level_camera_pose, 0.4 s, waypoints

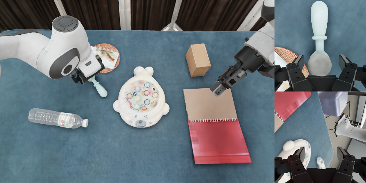R 266 593 240, -64 54 -55, -25 -82 -52, 60. L -188 771 372, 0 100 -1, -78 0 -63, 65. Camera 815, 2 93 37, 100 -2 0
R567648310436554445475418448060 L453693343500600499422500437065

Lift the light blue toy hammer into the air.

R566648310436554445475418448060 L453693343500600500423500437065
